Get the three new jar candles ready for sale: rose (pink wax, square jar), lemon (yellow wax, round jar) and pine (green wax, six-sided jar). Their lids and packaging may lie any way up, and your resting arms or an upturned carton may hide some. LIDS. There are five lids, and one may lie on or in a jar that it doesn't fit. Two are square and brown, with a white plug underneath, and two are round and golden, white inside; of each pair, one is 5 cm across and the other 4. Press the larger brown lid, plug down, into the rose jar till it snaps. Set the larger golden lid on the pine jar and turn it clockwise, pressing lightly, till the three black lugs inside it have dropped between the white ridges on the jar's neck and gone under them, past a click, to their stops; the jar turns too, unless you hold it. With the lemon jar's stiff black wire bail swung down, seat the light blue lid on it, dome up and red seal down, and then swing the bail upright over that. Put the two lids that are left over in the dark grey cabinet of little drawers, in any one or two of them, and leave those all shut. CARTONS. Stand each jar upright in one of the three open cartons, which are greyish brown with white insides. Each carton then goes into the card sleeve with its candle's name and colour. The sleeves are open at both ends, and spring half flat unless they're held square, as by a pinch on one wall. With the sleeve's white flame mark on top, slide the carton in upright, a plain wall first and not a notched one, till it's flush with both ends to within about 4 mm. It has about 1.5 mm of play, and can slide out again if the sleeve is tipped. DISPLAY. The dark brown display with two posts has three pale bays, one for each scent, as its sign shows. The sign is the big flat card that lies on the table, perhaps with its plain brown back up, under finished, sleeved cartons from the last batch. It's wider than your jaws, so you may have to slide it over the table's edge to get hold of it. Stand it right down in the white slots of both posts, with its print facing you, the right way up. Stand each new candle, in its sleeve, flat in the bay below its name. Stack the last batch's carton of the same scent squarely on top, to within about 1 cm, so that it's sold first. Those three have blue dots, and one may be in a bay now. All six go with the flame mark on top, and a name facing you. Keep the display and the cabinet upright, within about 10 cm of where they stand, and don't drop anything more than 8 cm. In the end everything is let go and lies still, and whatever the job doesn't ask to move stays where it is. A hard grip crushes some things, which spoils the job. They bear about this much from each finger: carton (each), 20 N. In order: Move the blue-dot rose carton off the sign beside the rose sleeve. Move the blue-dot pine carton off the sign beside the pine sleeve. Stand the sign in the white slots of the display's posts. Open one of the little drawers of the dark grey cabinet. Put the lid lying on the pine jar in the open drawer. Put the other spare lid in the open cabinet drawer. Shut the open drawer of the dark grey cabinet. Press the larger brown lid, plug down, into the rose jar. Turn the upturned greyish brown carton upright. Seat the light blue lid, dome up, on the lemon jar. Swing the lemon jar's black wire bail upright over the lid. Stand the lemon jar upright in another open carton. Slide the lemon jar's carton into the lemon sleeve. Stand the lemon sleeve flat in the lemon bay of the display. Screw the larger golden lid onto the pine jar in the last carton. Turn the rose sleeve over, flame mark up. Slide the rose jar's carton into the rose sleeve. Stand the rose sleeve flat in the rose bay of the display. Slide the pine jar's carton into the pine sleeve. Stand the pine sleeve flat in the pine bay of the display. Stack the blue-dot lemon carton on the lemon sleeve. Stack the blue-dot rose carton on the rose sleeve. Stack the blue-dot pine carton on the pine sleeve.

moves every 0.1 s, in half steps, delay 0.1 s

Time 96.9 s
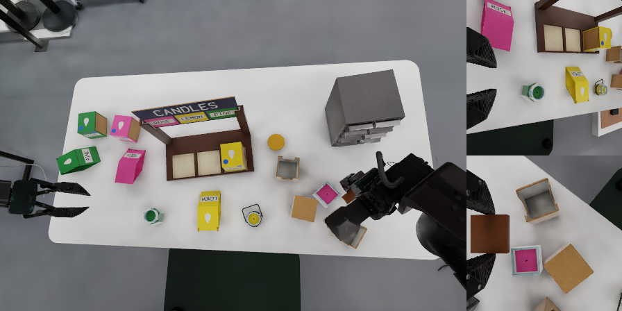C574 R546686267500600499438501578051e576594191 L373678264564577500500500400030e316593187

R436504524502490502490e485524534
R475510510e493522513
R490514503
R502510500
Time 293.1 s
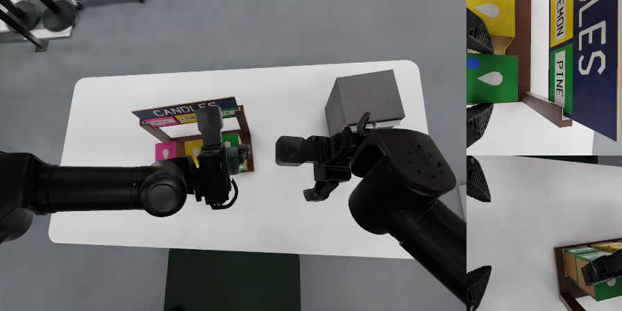C574 R516675280470595501503500600081e571593206 L469683300496588547600500509063e393594251

L500502498500500500505
hold
L500504496
L500504496
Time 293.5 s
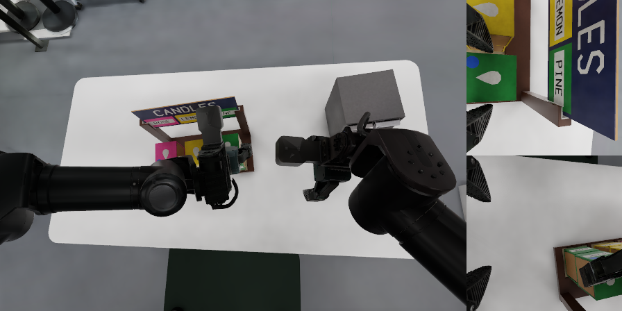C574 R516675280470595501503500600081e571593206 L470682301496588547600499509069e393594251

L500504496
L500504496
hold
hold
hold
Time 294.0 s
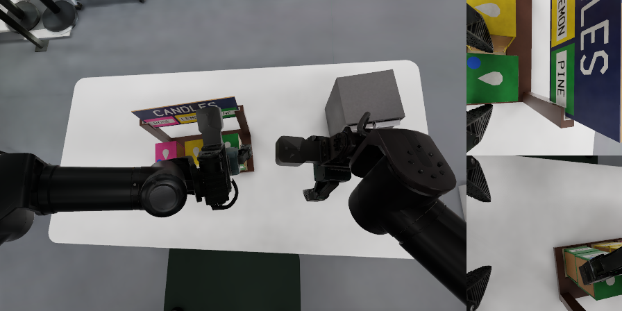C574 R516675280470595501503500600081e571593206 L469683300496588547600500509069e393594251

hold
L501486492
L501472486
L496446474500502500500
L489430465500504498500
L457434452502514498500
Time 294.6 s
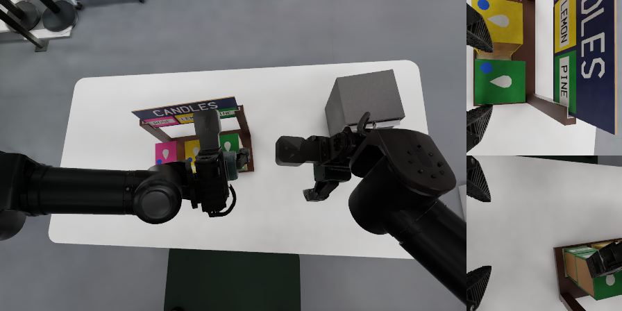C574 R516675280470595501503500600081e571593206 L468677295496589546600501508069e389591251

L422448443502522498500
L395466448502526498500
L389474454504528498500e363444457
L380484463504528500500e364448440
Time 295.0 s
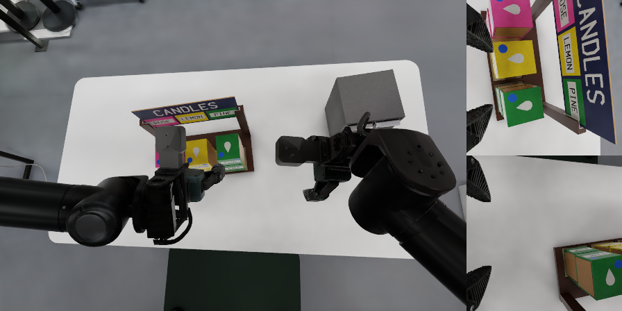C574 R516675280470595501503500600081e571593206 L453668285505588547600499492069e368583247

L377486469506530501500
L373492472504528500500
L375494472504528500500
L385494477504524500500
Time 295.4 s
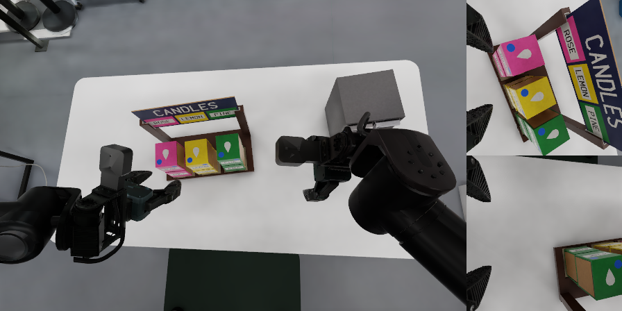C574 R516675280470595501503500600081e571593206 L429666278516586548595500469069e342577232

L398494479504520498500
L426494487504514498500
L449494491502508500500
L480494496
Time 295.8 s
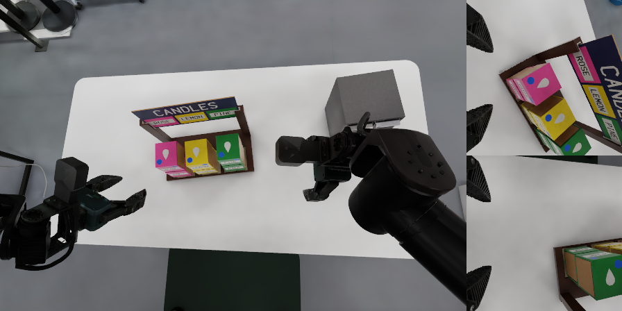C574 R516675280470595501503500600081e571593206 L412666274523585547590500456069e326579213

L494496501
hold
hold
hold
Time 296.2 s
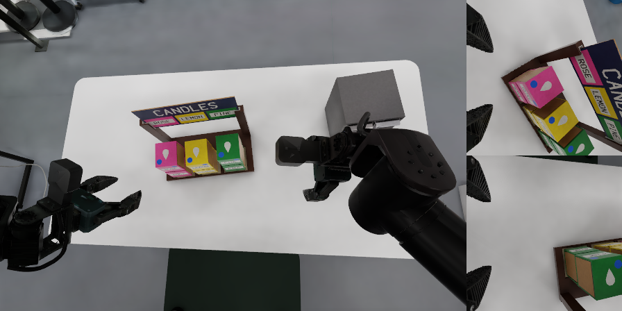C574 R516675280470595501503500600081e571593206 L410666273523585547589500455069e324580210

hold
hold
hold
hold
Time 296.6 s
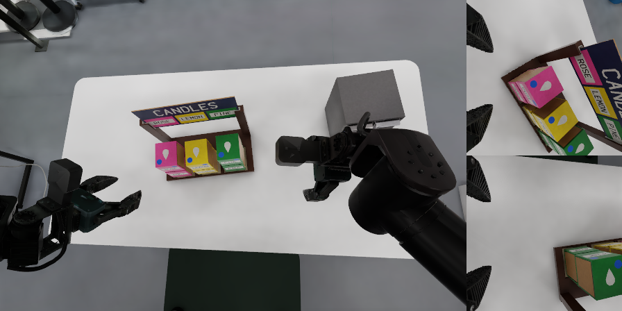C574 R516675280470595501503500600081e571593206 L410665273523585547589500455069e324580210

hold
hold
hold
hold
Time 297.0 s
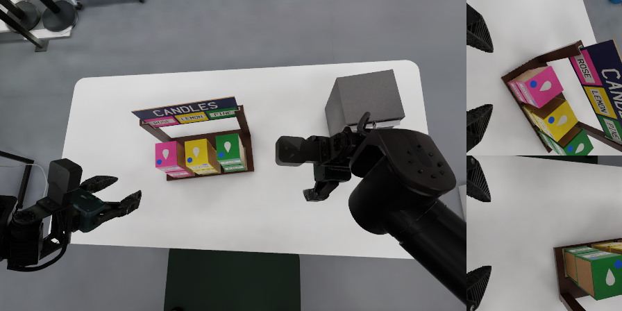C574 R516675280470595501503500600081e571593206 L410665273524585547589500455069e324580210

hold
hold
hold
hold
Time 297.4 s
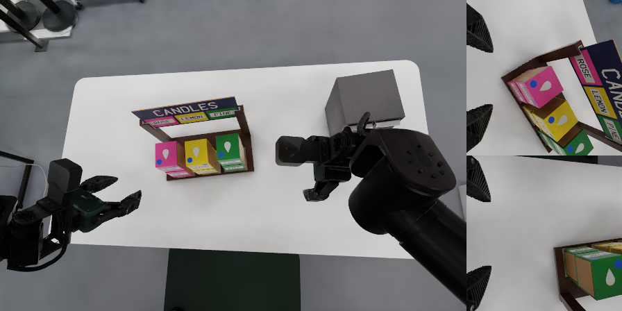C574 R516675280470595501503500600081e571593206 L410665273524585547589500455069e324580210

done
